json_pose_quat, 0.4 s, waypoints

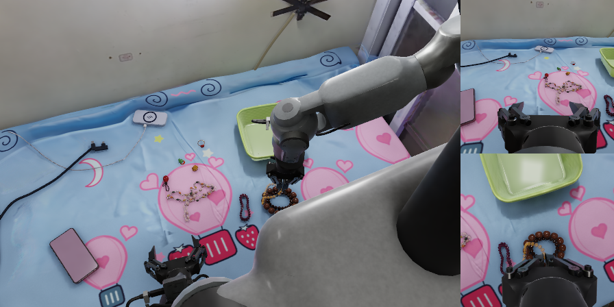R 352 -92 73, 1 -1 -100, -45 -89 0, 6. L 302 218 130, 81 -11 -57, -13 -99 1, 89. Camera -52 227 1041, 49 -21 -85, -39 -92 0
{"right": {"position": [0.352, -0.092, 0.073], "rotation": [0.003, 0.973, -0.229, 0.005], "gripper": 0.006}, "left": {"position": [0.302, 0.218, 0.130], "rotation": [0.036, 0.885, -0.054, 0.462], "gripper": 0.089}}

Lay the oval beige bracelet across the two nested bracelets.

{"right": {"position": [0.335, -0.117, 0.041], "rotation": [0.003, 0.973, -0.232, 0.000], "gripper": 0.000}}
